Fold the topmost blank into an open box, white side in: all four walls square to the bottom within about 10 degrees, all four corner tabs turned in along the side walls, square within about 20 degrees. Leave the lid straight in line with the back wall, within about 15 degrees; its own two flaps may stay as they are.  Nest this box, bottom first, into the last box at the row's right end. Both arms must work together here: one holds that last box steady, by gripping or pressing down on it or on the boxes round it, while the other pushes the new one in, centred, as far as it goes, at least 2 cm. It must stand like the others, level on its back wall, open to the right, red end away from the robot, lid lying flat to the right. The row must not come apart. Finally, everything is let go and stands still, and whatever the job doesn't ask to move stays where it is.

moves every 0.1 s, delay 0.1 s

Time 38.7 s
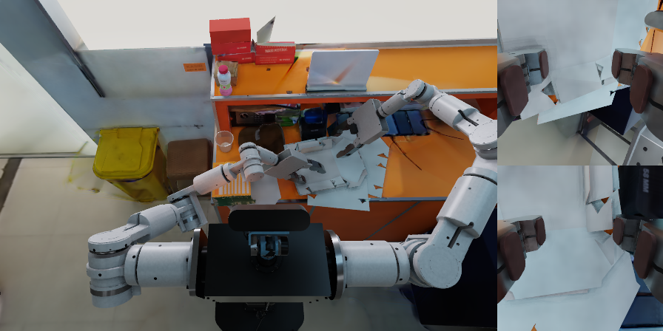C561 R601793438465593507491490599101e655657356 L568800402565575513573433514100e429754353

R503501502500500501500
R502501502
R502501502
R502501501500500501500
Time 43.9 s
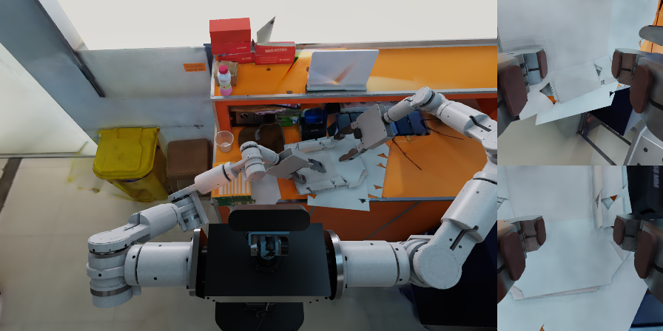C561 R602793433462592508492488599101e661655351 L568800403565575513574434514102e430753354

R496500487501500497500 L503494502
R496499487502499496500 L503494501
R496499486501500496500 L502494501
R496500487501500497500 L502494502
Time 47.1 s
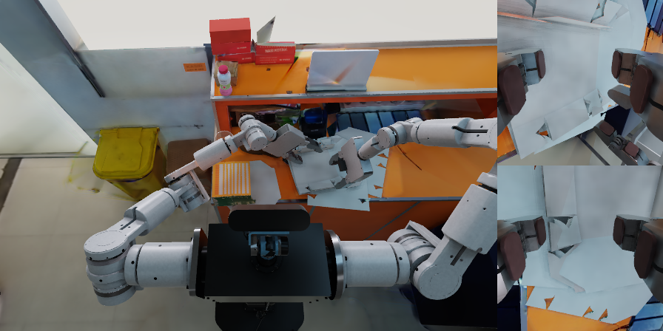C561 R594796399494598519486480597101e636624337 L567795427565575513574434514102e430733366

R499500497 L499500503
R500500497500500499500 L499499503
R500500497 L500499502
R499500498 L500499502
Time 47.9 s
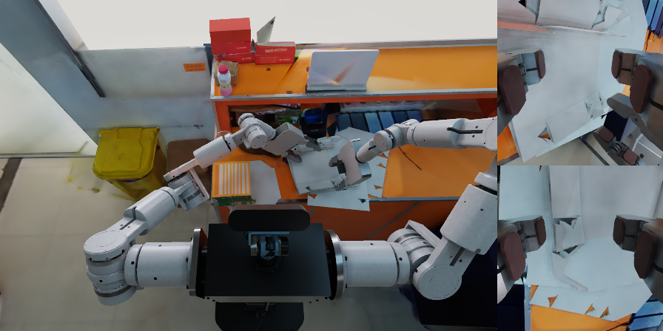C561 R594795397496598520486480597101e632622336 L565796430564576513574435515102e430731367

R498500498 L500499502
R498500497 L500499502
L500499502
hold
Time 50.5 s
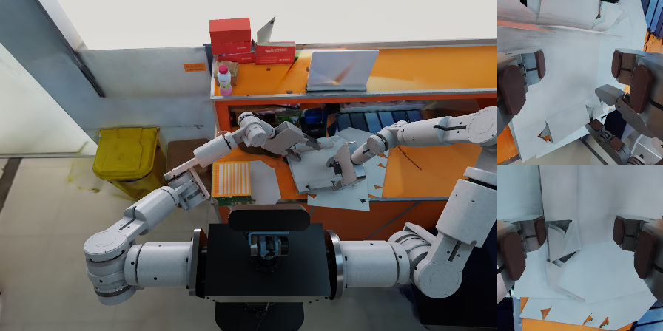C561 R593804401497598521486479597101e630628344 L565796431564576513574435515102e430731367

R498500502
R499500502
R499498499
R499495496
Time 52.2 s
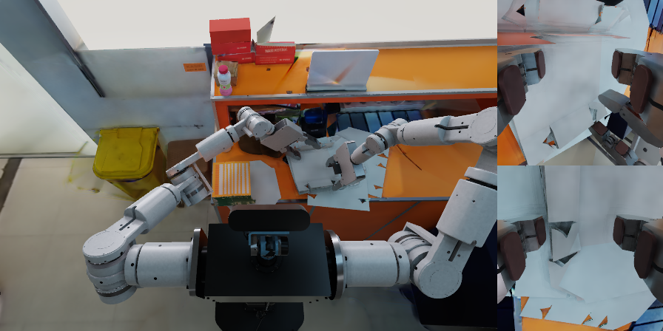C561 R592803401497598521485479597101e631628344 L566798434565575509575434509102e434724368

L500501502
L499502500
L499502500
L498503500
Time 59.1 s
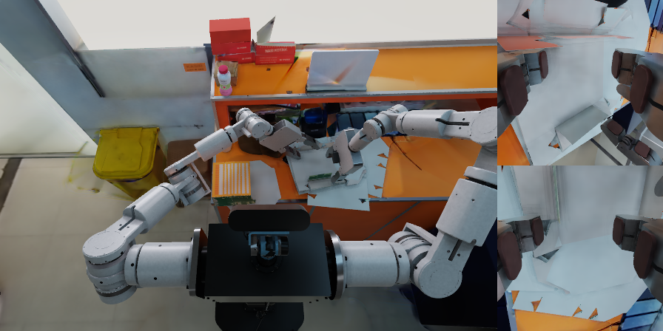C561 R591796409498598520490479597101e632628344 L565800435566575509574433508101e432724369

R506501493
R506501494
R505501494
R505501494
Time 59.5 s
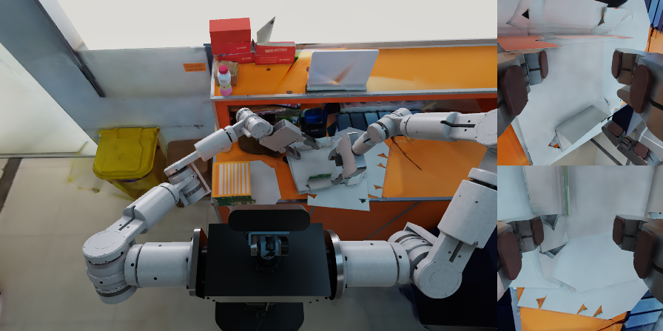C561 R594797406498598520490480597101e634627342 L565800435566575509574433508101e432724369

R504500495
R503500496
R503501497
R503501496
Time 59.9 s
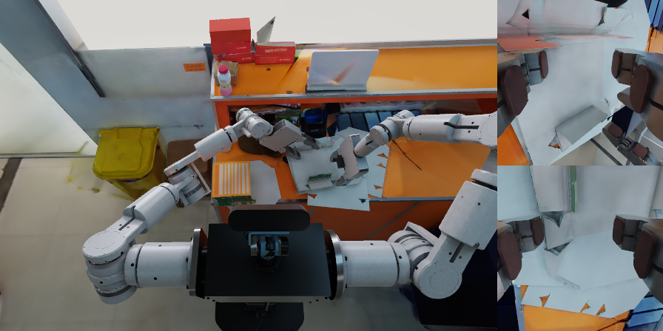C561 R595797404498598520490479597101e635626341 L565800435566575509574433508101e432724369

R503500496
R503500497
R502500498
R502500498
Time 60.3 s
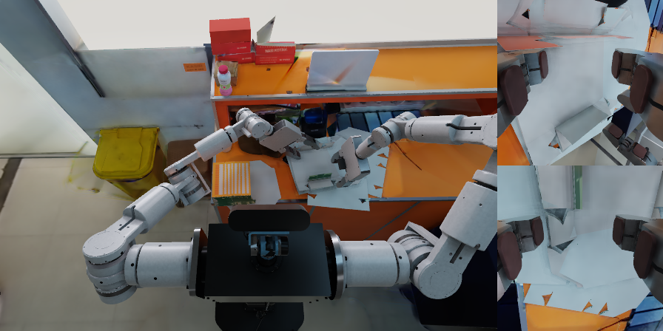C561 R597797403498598520490480597101e635626340 L565800435566575509574433508101e432724369

R502500498
R502501498
R502501498
R502500498
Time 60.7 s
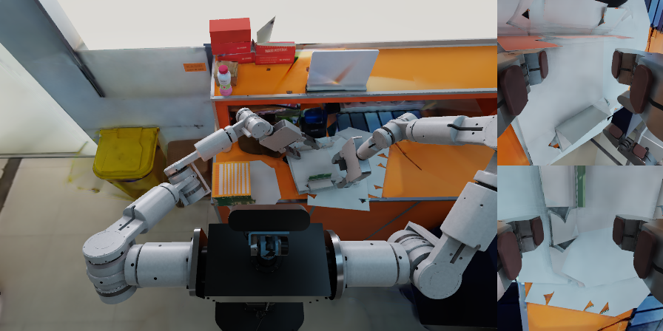C561 R597798402498598520490480597101e636626340 L565800435566575509574433508101e432724369

R501500498
R501500498
R501500498
R502500499
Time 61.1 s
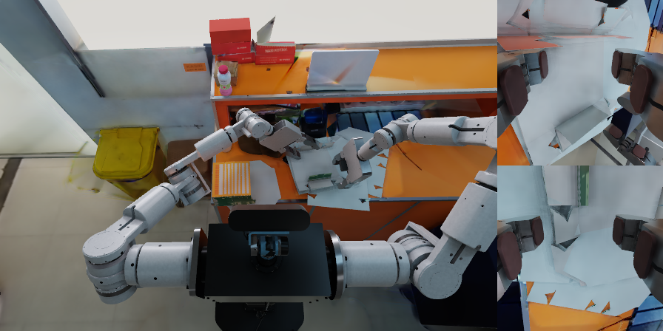C561 R598798401498598520490480597101e637626339 L565800435566575509574433508101e432724369

R502500499e506502500
R502500498
R500501498
R501500499
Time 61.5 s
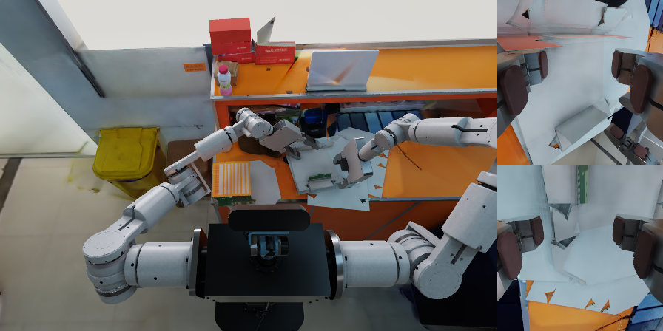C561 R599797401498598521490479597101e638626339 L565800435566575509574433508101e432724369

hold
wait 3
R495504502
R491507505
R490508505
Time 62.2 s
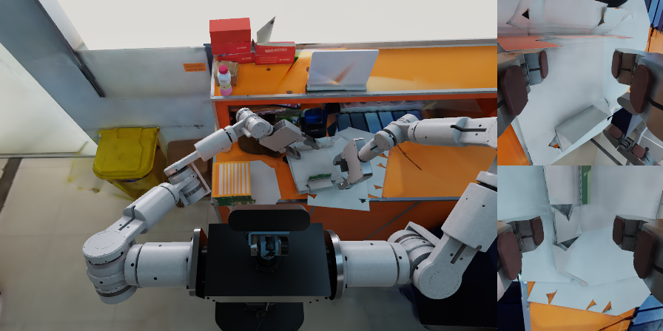C561 R597799401498598521490479597101e637627340 L565800435566575509574433508101e432724369

R491506504
R494504505
R497502508
R499500507
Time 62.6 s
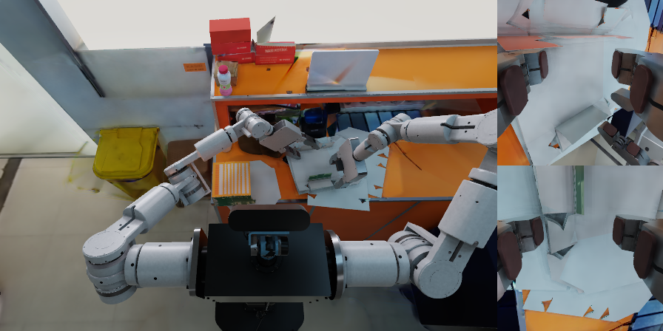C561 R594800404498598521491479597101e634628343 L565800435566575509574433508101e432724369

R500499505
R501498505
R502497505
R503495506
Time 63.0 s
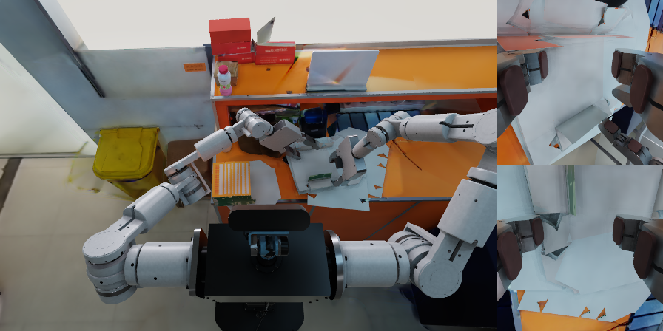C561 R595800406498598521490479597101e635629344 L565800435566575509574433508101e432724369

R504495508
R504495510
R505495510
R504496512
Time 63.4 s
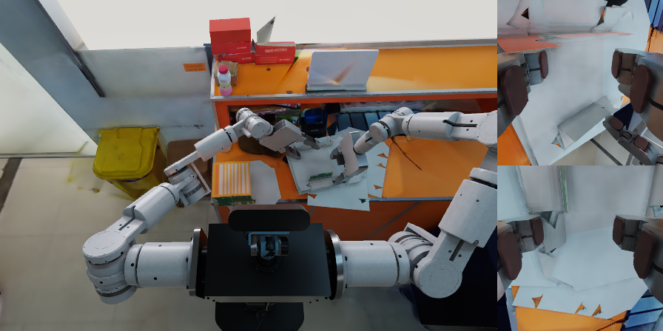C561 R596797410498598521490479597101e637630344 L565800435566575509574433508101e432724369

R504497512
R503499512
R502500512
R501500509
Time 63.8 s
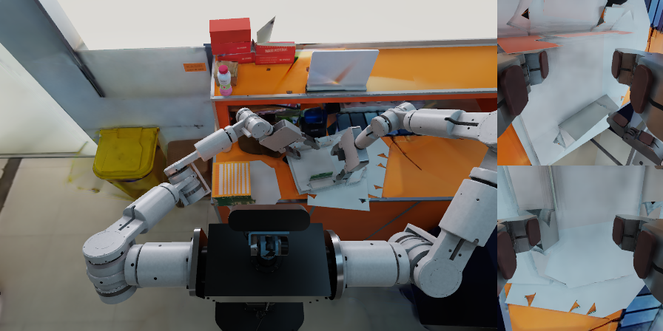C561 R597797414498598520491480597101e638631345 L565800435566575509574433508100e432724369

R500499505
hold
R500498500
R500497494
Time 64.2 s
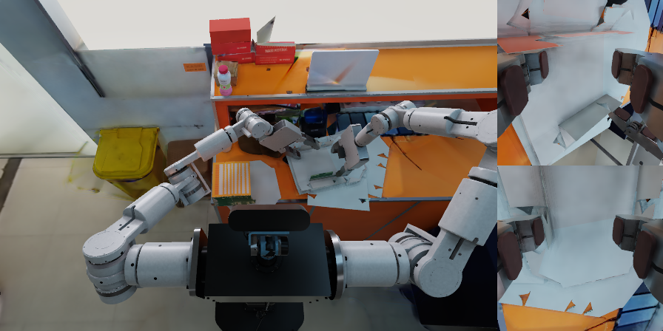C561 R598796416498598521490479597101e638631345 L565800435566575509574433508100e432724369

R500497488
R499497486
R500498490
R496497492
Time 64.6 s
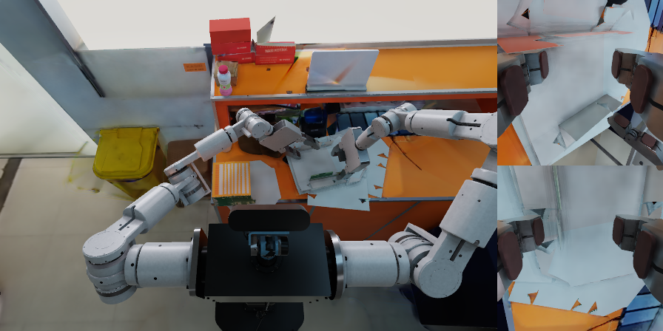C561 R597796411498598520490480597101e638629343 L565800435566575509574433508100e432724369

R491496491
R490496491
R491496491
R491496491
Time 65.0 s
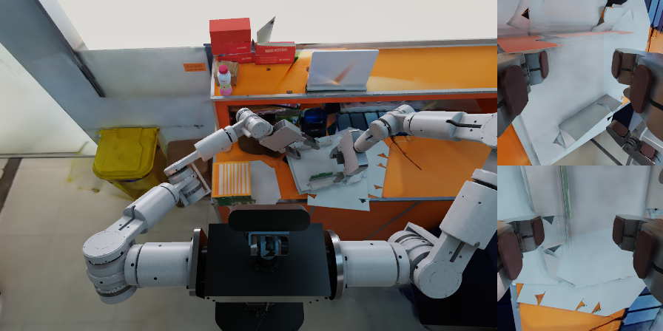C561 R594794407498598520490479597101e636627341 L565800435566575509574433508100e432724369

R491495491
R491495492
R490499495
R487501496
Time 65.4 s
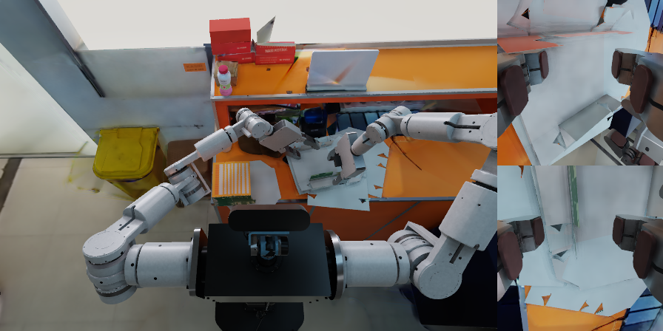C561 R590793403498598520490479597101e632625340 L565800435566575509574433508100e432724369

R487501496
R487502496
R487502496
R486501496
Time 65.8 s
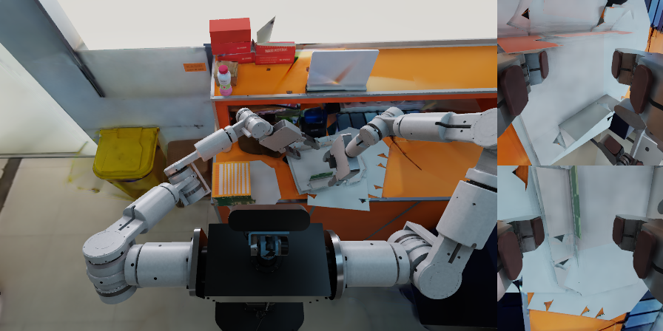C561 R584793402498598521490479597101e627624341 L565800435566575509574433508100e432724369

R487501496
R487502497
R487502497
R487502497
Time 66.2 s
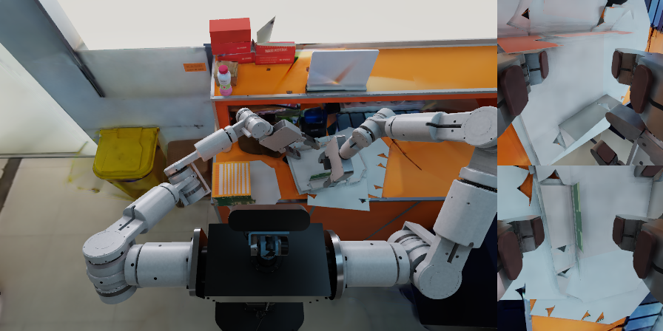C561 R579794401498598521490479597101e622623341 L565800435566575509574433508100e432724369

R487502497e492502505
R487502497e492502504
R486502497
R489502497
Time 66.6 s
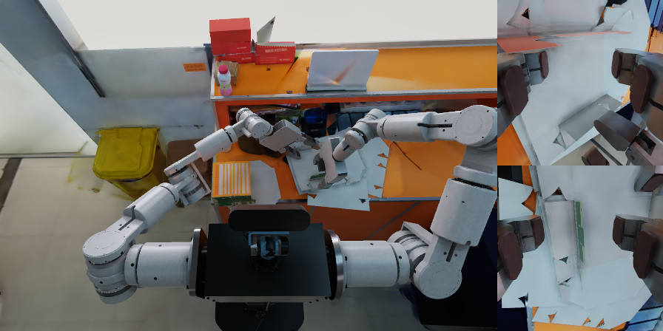C561 R573795399498598521490479597101e618623343 L565800435566575509574433508100e432724369

R492501498
R493501499
R492502498
R492502498
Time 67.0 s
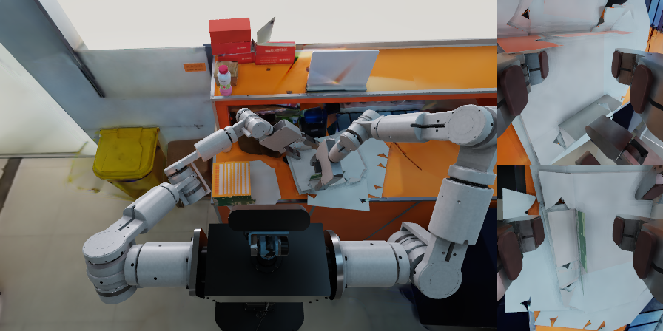C561 R570795398498598521490479597101e615623343 L565800435566575509574433508100e432724369

R493501498
R493501498
R494501499
R494500499
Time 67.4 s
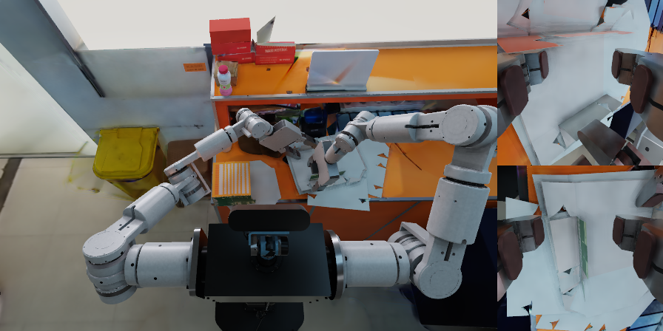C561 R567796397498598521490479597101e612623343 L565800435566575509574433508100e432724369

R495500499
R496501499
R496501499
R496501499
